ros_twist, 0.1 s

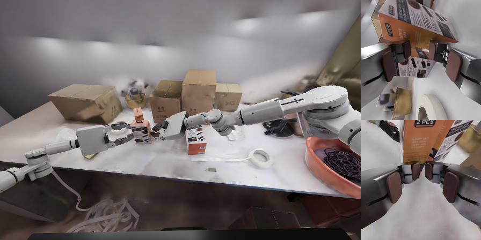R 649 189 76, 38 74 -56, 92 -29 24, 23. L 652 324 84, 52 -83 -20, -31 3 -95, 51. Base. Camera 56 2 638, 79 1 -62, -1 -100 -2

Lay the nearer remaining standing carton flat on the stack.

right_twist: {linear: {x: 0.005, y: -0.008, z: 0.014}, angular: {x: 0.00, y: 0.00, z: 0.00}}
right_gripper: {position: 0.024}
left_twist: {linear: {x: 0.005, y: 0.018, z: 0.024}, angular: {x: -0.01, y: 0.04, z: 0.00}}
left_gripper: {position: 0.050}
cmd_vel: {linear: {x: 0.000, y: 0.000}, angular: {z: 0.00}}
